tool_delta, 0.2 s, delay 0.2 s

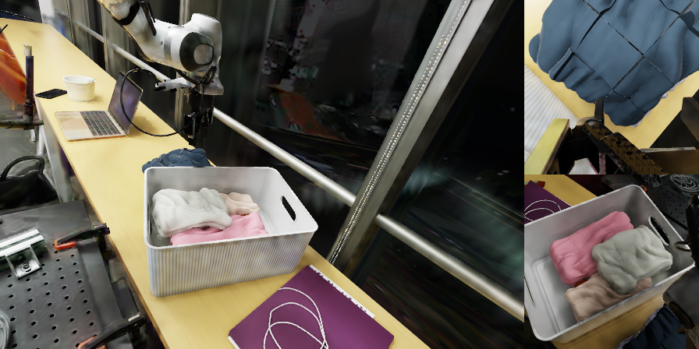R -133 364 784, 2 100 1, 26 -1 97, 72. Camera 548, 11 49 86, 98 -21 0

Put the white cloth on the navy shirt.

R470434445502503508499
